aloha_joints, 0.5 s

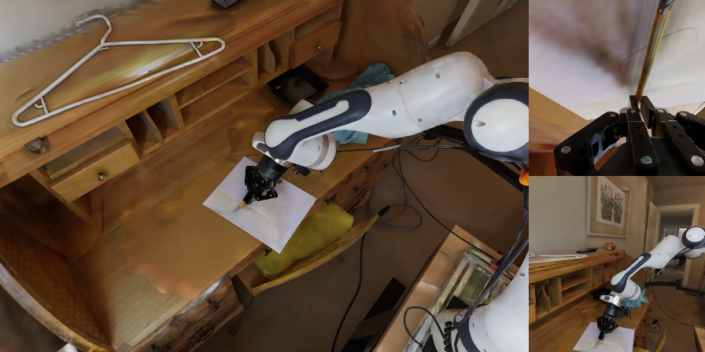R joints -38 46 38 -110 27 148 -110, 636 76 201, 13 63 -77, -98 22 1, 6. Camera 308 364 1054, 35 -38 -86, -74 -67 0
[-0.670, 0.795, 0.658, -1.927, 0.476, 2.576, -1.923, 0.08]

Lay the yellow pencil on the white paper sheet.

[-0.659, 0.800, 0.650, -1.936, 0.470, 2.609, -1.928, 0.34]
